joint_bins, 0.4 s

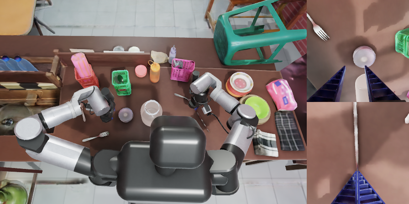R joints -67 -48 61 -76 -76 91 104, 383 -234 12, -23 -12 -97, -46 89 0, 3. L joints -84 98 -81 -131 92 67 -45, 294 276 142, 10 1 -99, 98 -18 10, 43. Camera -18 41 1144, 37 0 -93, 2 -100 1

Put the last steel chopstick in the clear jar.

129 116 123 110 122 127 124 0 128 128 128 128 128 128 128 105
